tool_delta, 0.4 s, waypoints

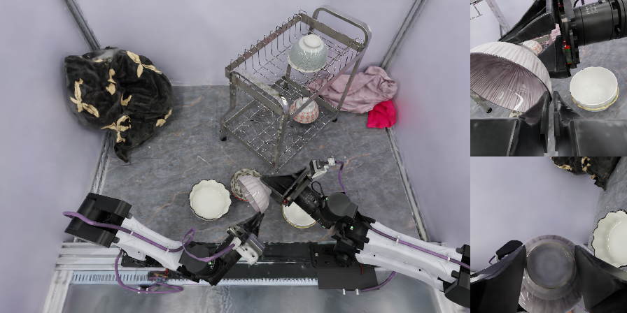R 64 692 319, -72 -10 69, 3 98 18, 57. L 42 713 228, 69 -14 71, 71 33 -63, 3. Camera 954, -3 87 50, 100 3 0

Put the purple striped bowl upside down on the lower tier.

R499500500500500501460 L500500499500500500528
